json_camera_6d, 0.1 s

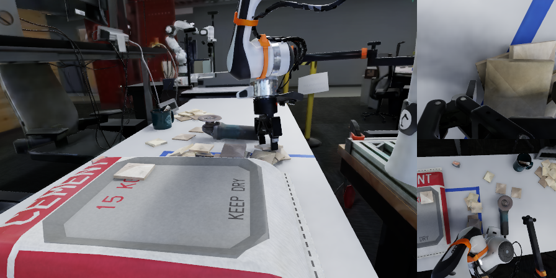R 197 33 784, 9 99 10, 18 8 -98, 89. Camera 310, -6 -95 -31
{"arm": {"position": [0.197, 0.033, 0.784], "rotation": [0.978, -0.109, 0.175, 0.184, 0.077, -0.980], "gripper": 0.089}}

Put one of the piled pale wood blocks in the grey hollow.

{"arm": {"position": [0.196, 0.031, 0.783], "rotation": [0.978, -0.109, 0.175, 0.184, 0.077, -0.980], "gripper": 0.049}}
